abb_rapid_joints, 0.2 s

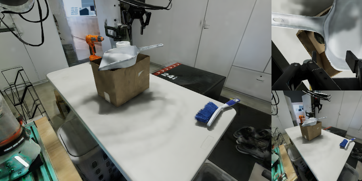R joints 12 24 -24 -63 10 82 -71, 644 -51 338, -9 1 -100, -87 48 8, 56. Camera 136 -591 460, 57 62 -54, 73 -69 -3
MoveAbsJ [11.5,24.0,-23.5,-63.3,9.8,81.9,-71.2], vmax, fine, tool0;
g_MoveTo 56.2;

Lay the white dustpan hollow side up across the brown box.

MoveAbsJ [16.9,10.0,-23.6,-78.8,4.6,89.2,-68.0], vmax, fine, tool0;
g_MoveTo 88.8;
